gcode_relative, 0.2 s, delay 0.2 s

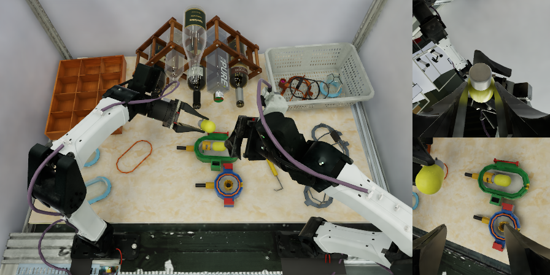R 215 -96 269, 72 43 -55, 21 -88 -42, 68. L 276 4 258, -9 -89 -44, 79 -34 51, 31. Camera -153 -37 957, 48 4 -87, 0 -100 -4

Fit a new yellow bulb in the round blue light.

T1 G91 G1 X-3.5 Y11.7 Z-3.8 A1.4 B-3.2 C-3.6 S74.7
T2 G91 G1 X0.9 Y-0.4 Z1.2 A-0.3 B-0.1 C0.0 S0.0
